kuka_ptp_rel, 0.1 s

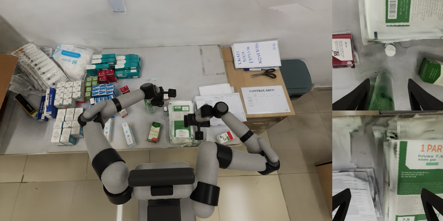R joints -4 72 -6 -141 -24 -50 -92, 314 -179 146, 1 1 -100, 1 100 1, 89. L joints -67 27 -72 -94 16 48 -55, 458 14 154, -1 -22 -98, -100 1 1, 48. Camera -41 -17 1161, 40 0 -91, -2 -100 -1

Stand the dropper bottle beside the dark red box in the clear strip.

L: PTP_REL {A1 0.66, A2 -0.39, A3 -0.03, A4 0.48, A5 -0.39, A6 -0.85, A7 0.04}
L: GRIP(48.2)
